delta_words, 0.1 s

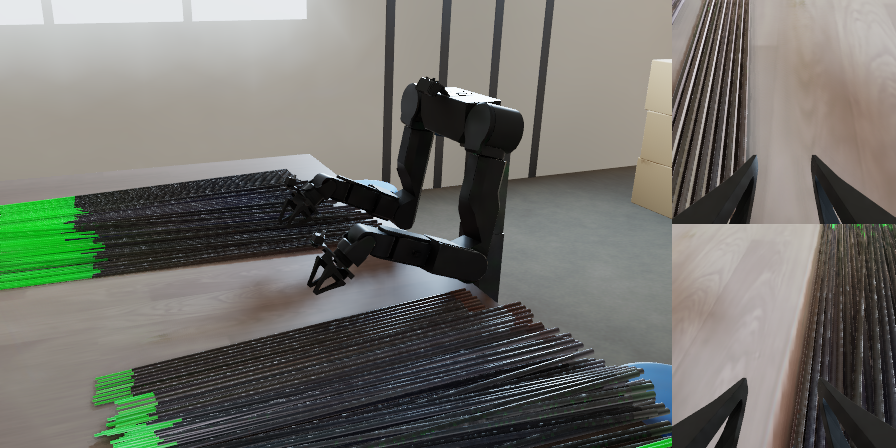R -153 693 1912, -69 59 -42, -51 1 86, 55. L -53 720 1513, -70 66 -27, -37 -1 93, 42. Camera 805, 0 34 94, 100 0 0

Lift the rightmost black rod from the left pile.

R left 7 up 19 near 37 tipaway 3 ccw 5 tipright 5 open 1 L left 27 down 2 near 31 tipaway 3 ccw 1 tipright 9 close 1
